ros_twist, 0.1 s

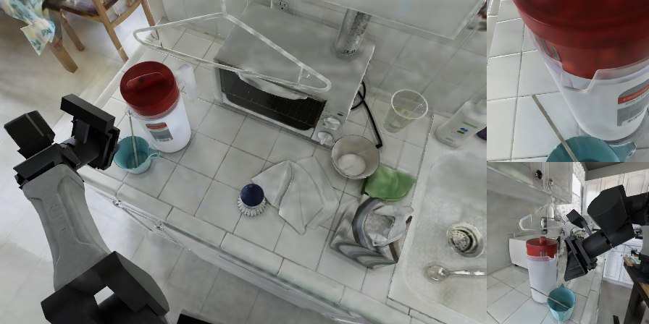R 389 374 160, 79 -2 -61, -19 -96 -21, 33. Camera 155 -15 800, 39 11 -91, 26 -96 -1

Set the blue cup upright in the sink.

twist: {linear: {x: -0.110, y: -0.067, z: -0.056}, angular: {x: 0.02, y: 0.22, z: -0.32}}
gripper: {position: 0.032}
